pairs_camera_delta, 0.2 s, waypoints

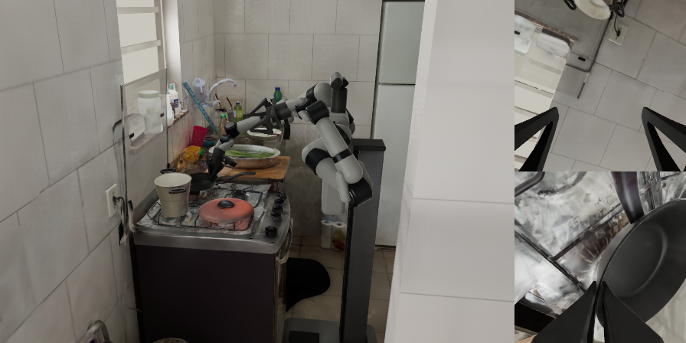R -216 25 2156, -29 95 -7, -55 -23 -80, 6. L -14 -174 1585, -91 29 28, -2 67 -74, 89. Camera 832, 0 -94 -34

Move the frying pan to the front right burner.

R: position x=+32 y=-9 z=+2 rotation rx=+0.4 ry=+0.1 rz=+0.5 grip=-6 | L: grip=+1
